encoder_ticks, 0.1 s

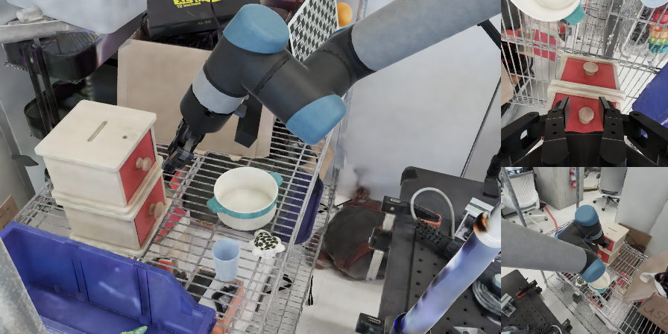R joints -193 -61 104 -162 -80 155, 718 19 192, 51 5 -86, -24 97 -8, 35. Camera 370 570 741, 27 -69 -67, -93 -36 0
-143,1349,3234,202,1133,3809,35

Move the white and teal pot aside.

-180,1305,3271,306,1126,3497,35
